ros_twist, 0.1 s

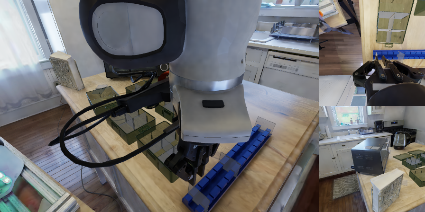R 211 -506 94, 2 -1 -100, 95 -30 2, 22. Camera 9 -560 384, 71 45 -54, 52 -85 -4

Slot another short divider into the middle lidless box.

twist: {linear: {x: -0.015, y: -0.027, z: -0.004}, angular: {x: 0.00, y: 0.00, z: 0.00}}
gripper: {position: 0.022}
